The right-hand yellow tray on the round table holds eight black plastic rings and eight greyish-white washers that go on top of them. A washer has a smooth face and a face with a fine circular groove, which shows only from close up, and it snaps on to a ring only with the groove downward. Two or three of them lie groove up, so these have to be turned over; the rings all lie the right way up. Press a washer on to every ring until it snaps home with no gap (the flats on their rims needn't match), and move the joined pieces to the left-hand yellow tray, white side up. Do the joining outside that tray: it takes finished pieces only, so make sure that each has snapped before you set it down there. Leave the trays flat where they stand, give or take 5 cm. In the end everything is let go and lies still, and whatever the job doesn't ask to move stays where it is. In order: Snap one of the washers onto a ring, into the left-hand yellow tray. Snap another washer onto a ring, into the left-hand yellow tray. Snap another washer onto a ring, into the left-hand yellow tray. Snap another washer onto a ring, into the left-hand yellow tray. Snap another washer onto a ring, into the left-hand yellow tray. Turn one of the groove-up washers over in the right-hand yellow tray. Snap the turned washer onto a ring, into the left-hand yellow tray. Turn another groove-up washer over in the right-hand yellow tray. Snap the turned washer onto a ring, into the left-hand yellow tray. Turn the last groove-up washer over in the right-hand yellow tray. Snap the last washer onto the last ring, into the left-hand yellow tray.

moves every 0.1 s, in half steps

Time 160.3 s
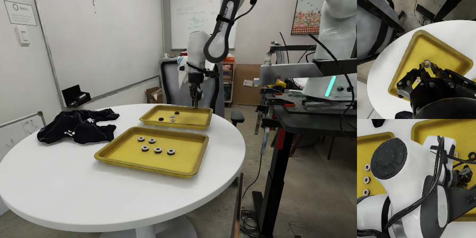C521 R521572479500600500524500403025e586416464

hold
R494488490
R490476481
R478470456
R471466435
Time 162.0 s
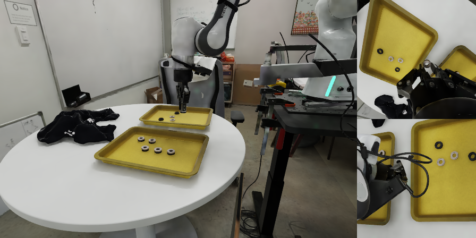C521 R503564438499600499525500403025e582415445

R443534415
R443538415501504498490
R443542415
R443544415e462564444
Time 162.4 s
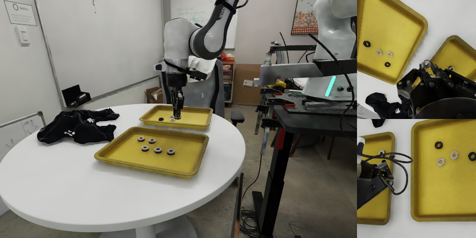C521 R497566425499600499524499403025e578420440

R445552416e460572443
R446558419
R448560427
R457552448
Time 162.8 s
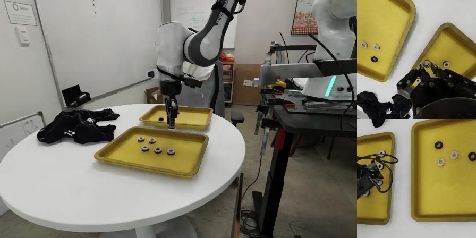C521 R492571413500600499525499403025e575426434

R463554460
R469554470
R473554474
R476552476
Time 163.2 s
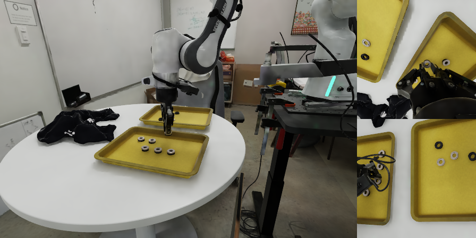C521 R489576409500600499525499403025e572432431

R480546478
R483540482
R485536485
R488536489
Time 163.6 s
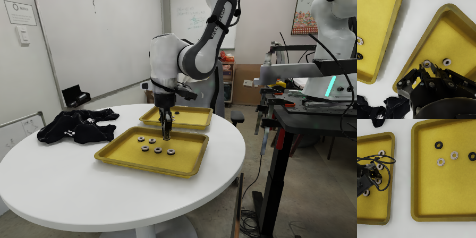C521 R487580407499600499524499403025e571436430

R490538490
R490538490
R491534491
R490528493
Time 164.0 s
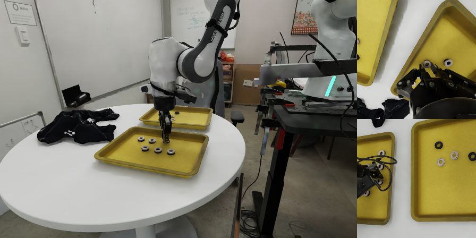C521 R487582407500600499524499403025e570438430

R492522494
R492520494
R494518494
R494518494
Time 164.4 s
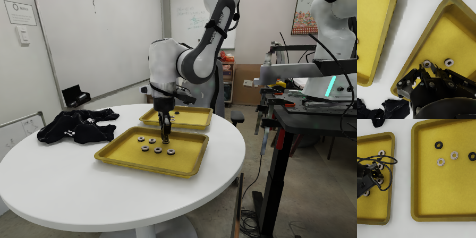C521 R487583407500600499524499403025e570439430

R495518493
R497512494
R497508496
R498508499
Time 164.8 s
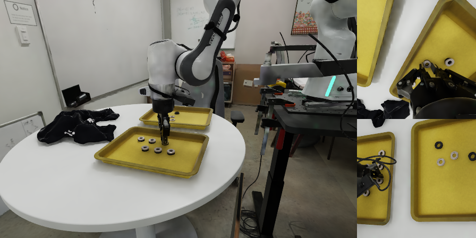C521 R486584406500600500523500403025e570440427

R500508500
R500508500
R500508500
R500506500500500500514
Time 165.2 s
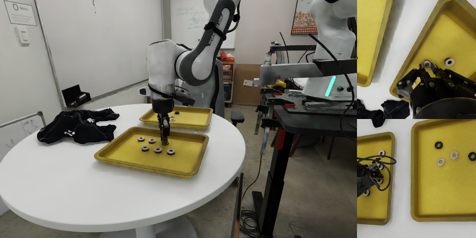C521 R486584406500600500523500403025e570441427

R500506500500500500513
R500504500500500500513
R502500501500500500506
R501488503503510504500
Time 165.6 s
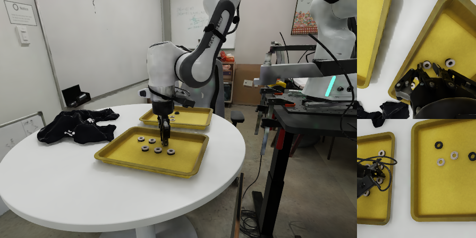C521 R486585406501600500523500403038e569442427

R498476504507518508500
R498460508510532515500
R499446511515540519500
R507430524517546523500
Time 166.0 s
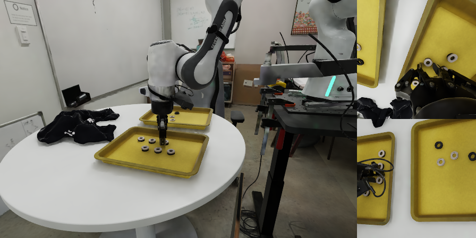C521 R484583407495600507507507401038e571440421

R516420538517548523500
R525420556517548523500
R530422571516550522500
R534434581514550521500
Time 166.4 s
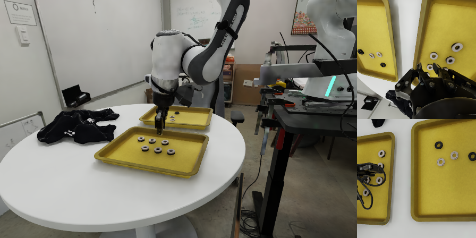C521 R482576413488597519485517403038e575435413

R535442582514550521500
R537454583514550521500
R535460582514550521500
R535468582514548521500
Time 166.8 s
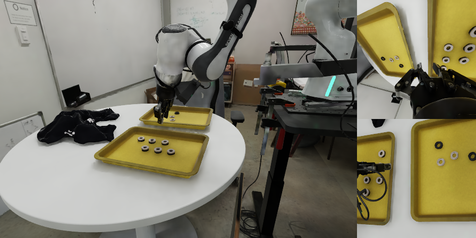C521 R484569427484593534456524414038e580432406

R534474581513548523500
R532484585514548521500
R529492586516548522500
R528500588516548522500
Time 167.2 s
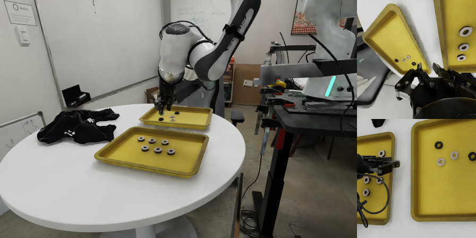C521 R485565437483588544436524427038e583432400

R529504590516548520500
R529508590517550518500
R530510593517550518500
R526512591518550517500
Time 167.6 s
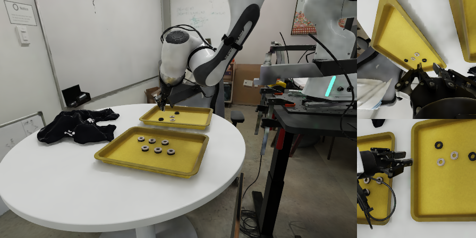C521 R487565452487581556415520451038e583439395

R522514591518550517500
R520518590520550518500
R517522591520550518500
R517528588520550518500
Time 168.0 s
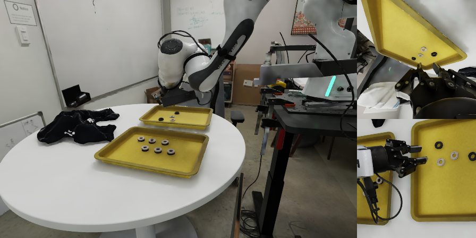C521 R489566464494575566404514475038e582447393

R516530581518546517500
R514528564514536512500
R514528555512534511500
R514528550510534510500
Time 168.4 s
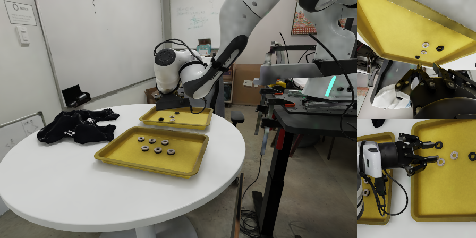C521 R489568471500569572401508493038e581455392

R514526546509532509500
R512524541506524506500
R513524536504522505500
R514524533505522503500
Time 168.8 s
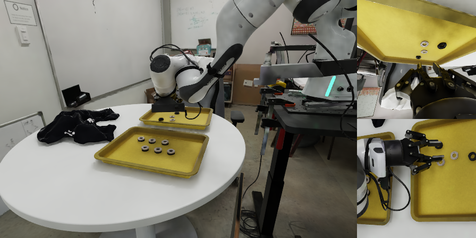C521 R490570475505566575400502505038e579461394

R515524531505522503500
R514522528504520502500
R513524527502514501500
R514524525500510500500
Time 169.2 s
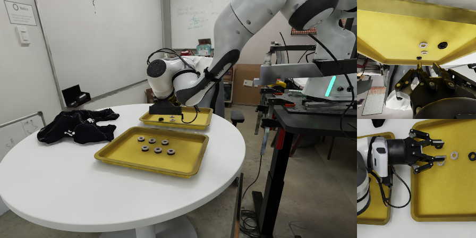C521 R490572477509564576401499513038e578466395

R515520524499508497500
R516514522497506496500e486494522
R516510520497506496500e487490520
R517508518497506496500
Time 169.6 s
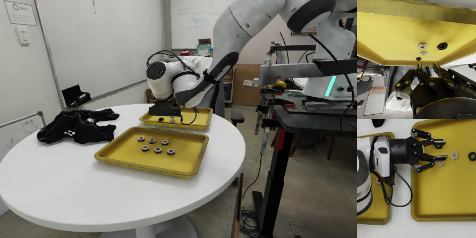C521 R489573478509563577401498514038e578467396

R518508517497506496500
R518508517497506496500
R516508513497504496500
R511504508
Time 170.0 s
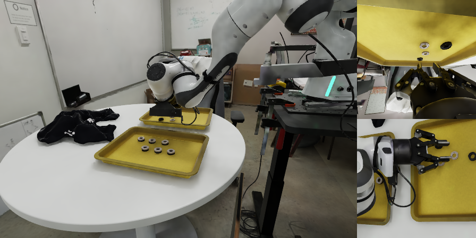C521 R491575480511563577401499515038e577467397

R507500499
R504496493
R502494492
R503496495
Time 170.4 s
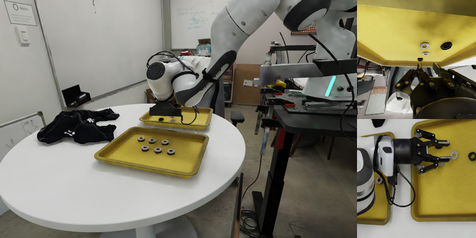C521 R491575480512564576401500516038e576466398

R504498500
R507500504
R506502506
R505502503
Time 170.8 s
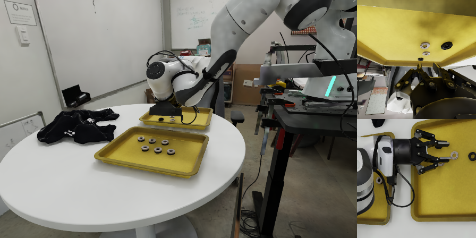C521 R491575479513564576401500516038e576465398

R504500502
hold
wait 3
R494514499
R490526502
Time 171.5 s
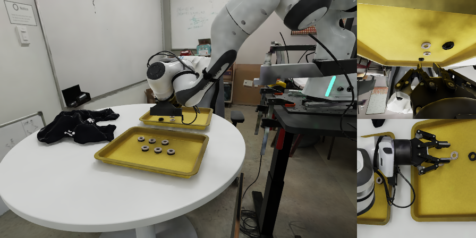C521 R492575480513564575401500517038e576466398

R488530501
R486536504
R486538506
R484540509e486528526
